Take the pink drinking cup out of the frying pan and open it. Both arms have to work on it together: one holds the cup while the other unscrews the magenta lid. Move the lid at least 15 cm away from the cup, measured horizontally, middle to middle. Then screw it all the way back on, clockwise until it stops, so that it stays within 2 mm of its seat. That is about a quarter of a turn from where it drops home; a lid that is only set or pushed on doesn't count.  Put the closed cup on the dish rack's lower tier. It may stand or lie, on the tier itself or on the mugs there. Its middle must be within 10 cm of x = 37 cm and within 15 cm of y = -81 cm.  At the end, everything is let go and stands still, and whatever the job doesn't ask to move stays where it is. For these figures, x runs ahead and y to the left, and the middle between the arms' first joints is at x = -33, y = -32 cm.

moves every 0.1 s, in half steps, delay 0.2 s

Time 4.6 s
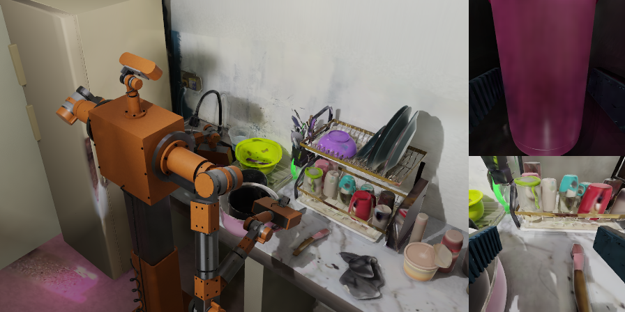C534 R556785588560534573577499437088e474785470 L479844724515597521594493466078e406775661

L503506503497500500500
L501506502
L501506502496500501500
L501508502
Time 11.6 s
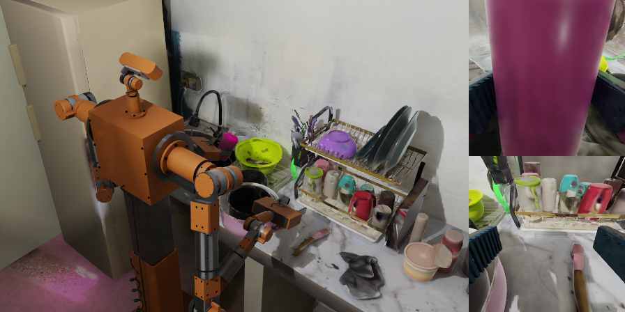C534 R556785588560534573577499437088e474785470 L491789692584529546548497413067e361798633

L508448410514528470490e457502476
L501448413511524470490e459502479
L493450417509522474490e463500481
L487454425509520477490e467500483
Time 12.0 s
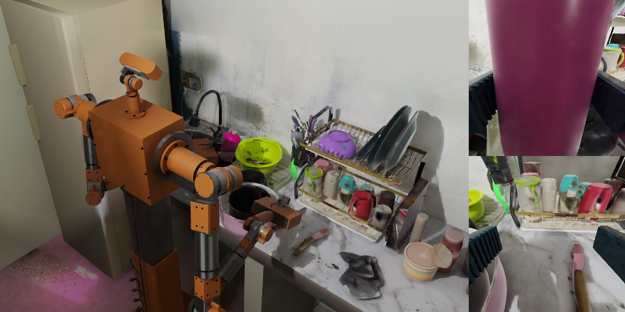C534 R556785588560534573577499437088e474785470 L494776674596503529529498404067e352799629

L484458438506516479490e470498486
L485468448504512483490e477498488
L486476462503508487490e482498491
L492488478501506492490e489500496
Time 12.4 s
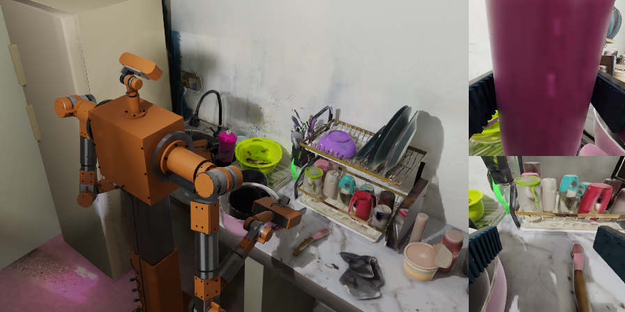C534 R556785588560534573577499437088e474785470 L491767660598486517517500401067e346799626

L496496493e497500500
L500500500
hold
hold
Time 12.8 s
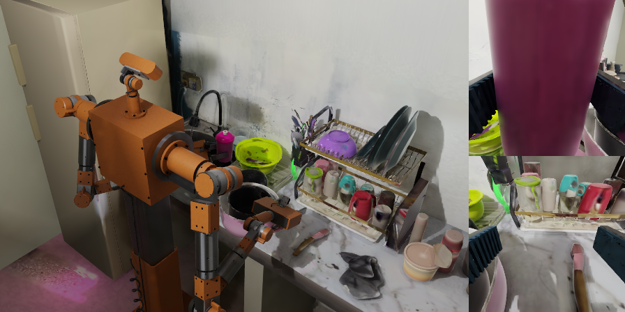C534 R556785588560534573577499437088e475785470 L490765657598483514514500401067e345799625

hold
R485496520503496500500e501506510
R445482575508482501500e502520537
R391460638517466501500e506536573
R342428679524456498500e510544599
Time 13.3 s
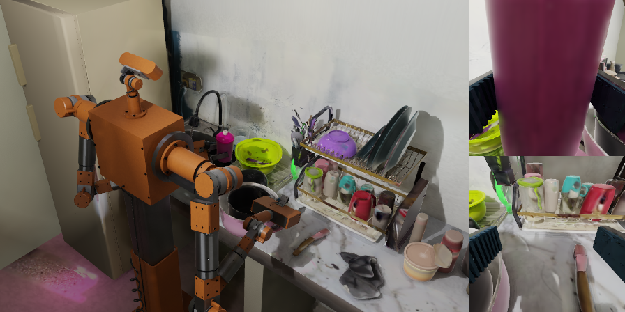C534 R551783595556532577581500441088e475788475 L490766657598483514514500401067e345799625

R306398689530448493500e514542616
R289376672532444489500e516536619
R294376634530446486500e518526615
R327394590524458485500e516516594
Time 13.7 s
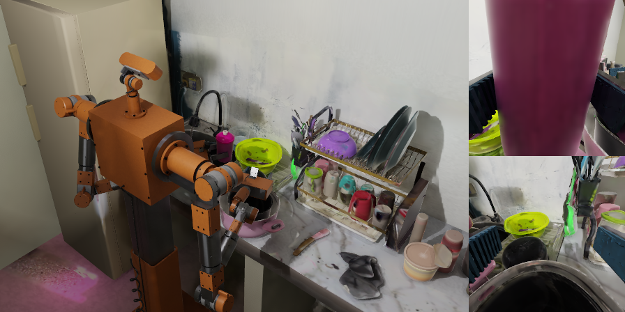C534 R507761635519510598598504480088e478795496 L490766657598483514514500401067e345799625

R392432549515474490500e510508559
R457472518507490496500e505502525
R495496504
hold
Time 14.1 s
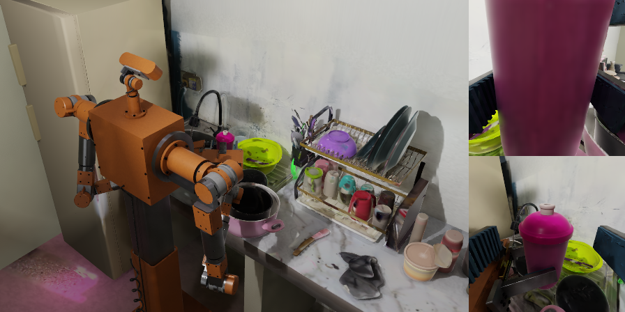C534 R488749645504499600600499496088e480798509 L490766657598483514514500401067e345799625

hold
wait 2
R499502511505500503500
R501506523511500507500
R501508517507500505500
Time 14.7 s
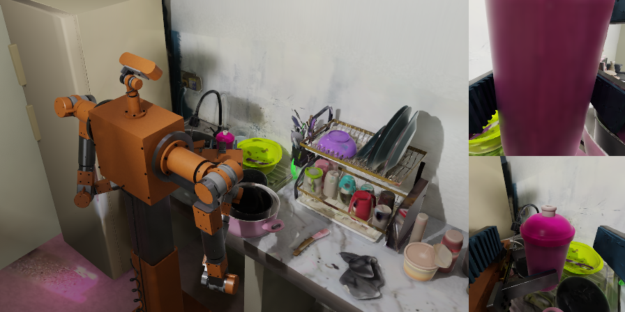C534 R488749646504497600600501496088e480798509 L490766657598483514514500401067e345799625

R500504516
R501500520
R501500523501500502500
R501498520504500502500
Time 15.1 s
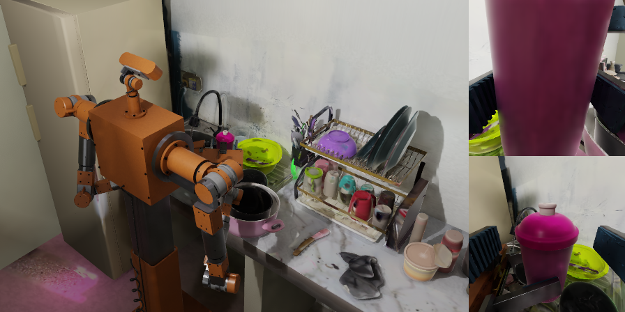C534 R488750649504495600600503496088e481798510 L490766657598483514514500401067e345799625

R501500517
R500500516
R500500516501500502500
R500498513
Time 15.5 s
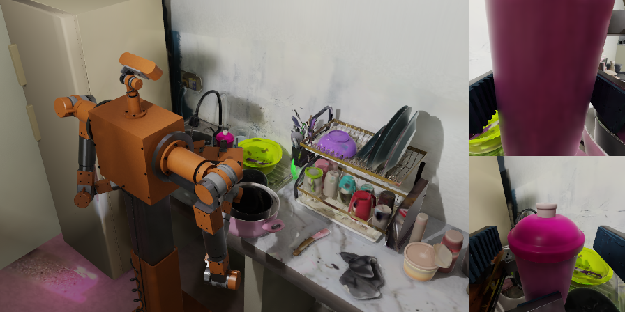C534 R489750653504494600600504496088e482798513 L490766657598483514514500401067e345799625

R501500510
R501500507
R499500508
R499498508
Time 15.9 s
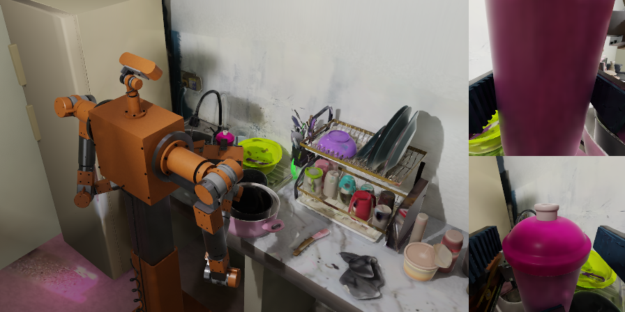C534 R489751656504493600600504496088e481798516 L490766657598483514514500401067e345799625

R501498507
R501498507
R501500507
R501498507
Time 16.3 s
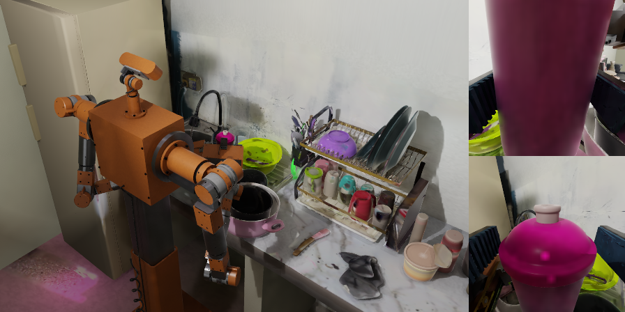C534 R489750657504493600600505496088e481798517 L490766657598483514514500401067e345799625

R501498507
R499498508
R499500508
R501500507
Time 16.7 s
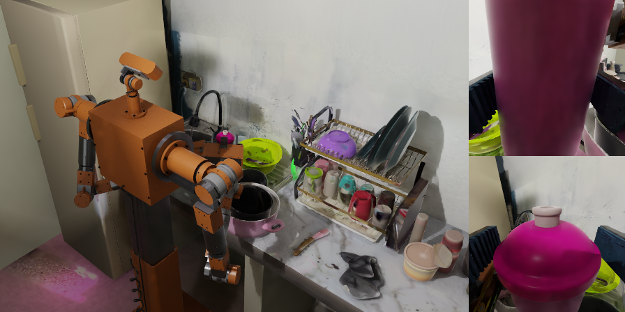C534 R489750659504493600600505496088e481798519 L490766657598483514514500401067e345799625

R501500507
R501498507
R500498506
R500498503501500502460
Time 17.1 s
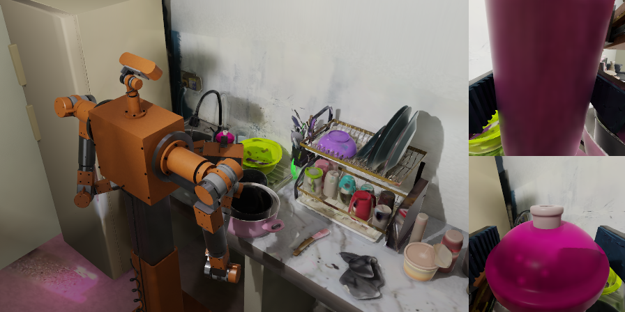C534 R489750660504493600600505496088e481798520 L490766657598483514514500401067e345799625

R500500500501500502460
R500500500500500500460
R500500500500500500460
R500500500502500499460
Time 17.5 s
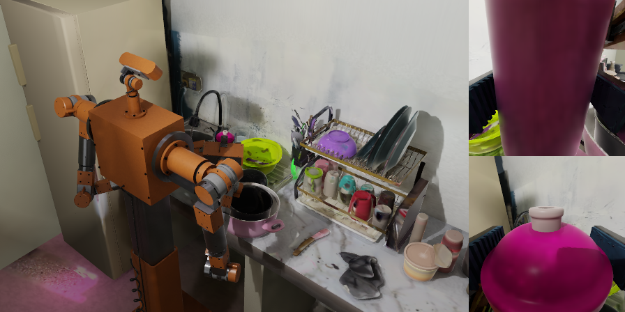C534 R489750661505492600600505496077e481798521 L490766657598483514514500401067e345799625

R500500500500500500460
hold
hold
hold
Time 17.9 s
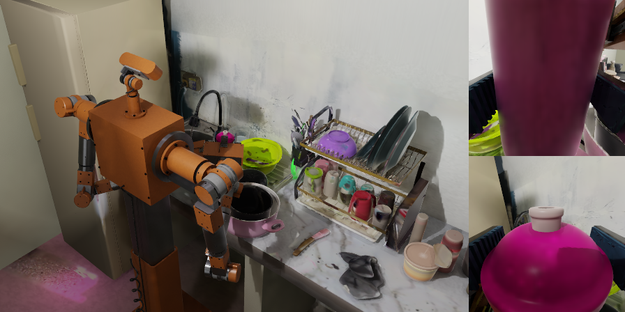C534 R489750661504493600600505496077e482798521 L490766657598483514514500401067e344799626

hold
R500500500502492499490 L500500500500508500490
R497500500502484499490 L499500498500514503490
R497502500500476497490 L500500500500522503490
R497500500502472496490 L500500497498530501490
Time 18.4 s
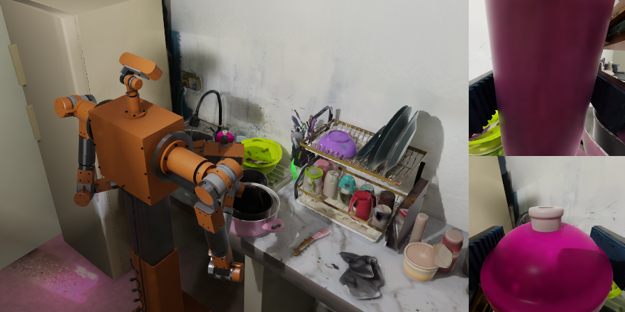C534 R488750661499492600600505502077e492798521 L490766657598484509509500400067e343798635

R500500500502470496490 L502500499500532503490
R500502500499470496490 L500500500500530503490
R500502500499470496490 L498502501500530503490
R499502498502470496490 L500500500501530502490
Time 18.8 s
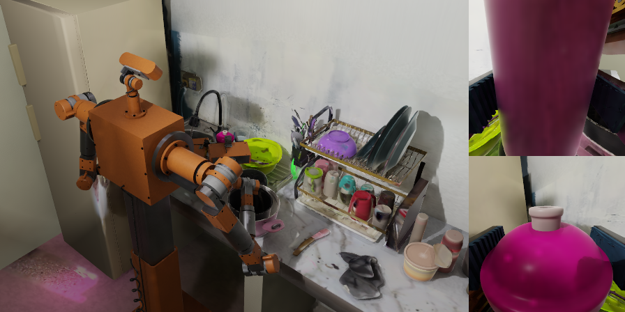C534 R487750661477491597597503524077e524790522 L490765656598485488487498401067e340793662

R500502500502470496490 L501500502503530503490
R503502500499470496490 L500500503501530504490
R506508500495486494490e602384537 L500502503503530503490
R503500500500496494490 L503500503503516500490
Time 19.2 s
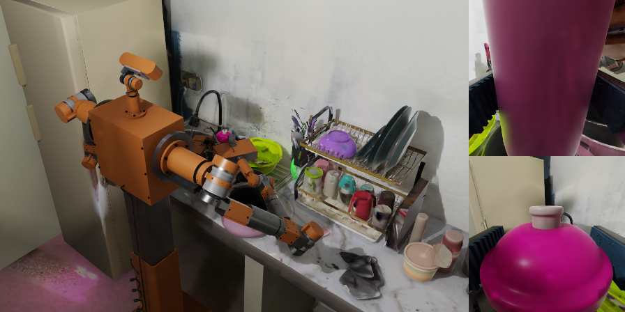C534 R486750660457490590590503544077e556770527 L490766656593486466465496407067e342782686

Le504494507
hold
hold
hold
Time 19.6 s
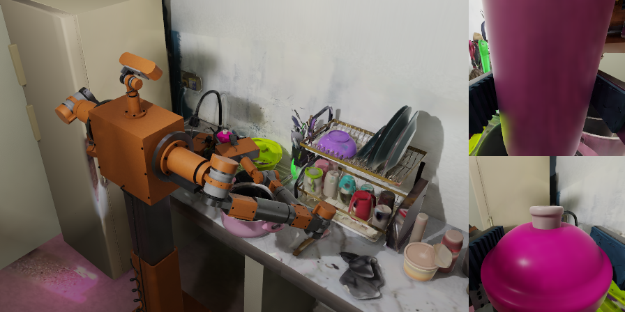C534 R487750660455491589589501545077e566759530 L490765656590487459458497409067e345776695

hold
hold
hold
hold
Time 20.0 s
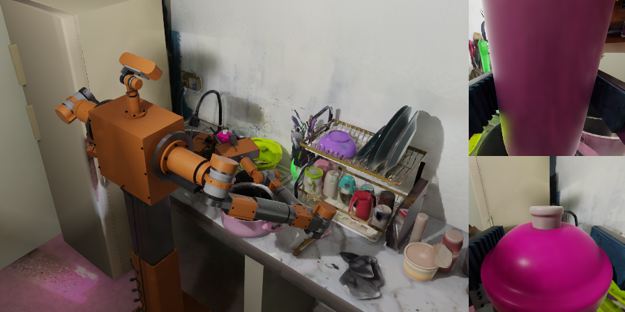C534 R487750660455491589589501545077e566759530 L490765656590487459458497409067e345776695

hold
hold
R497498497 L498500494498508501490
R496500493497500500490 L495500491497514500490
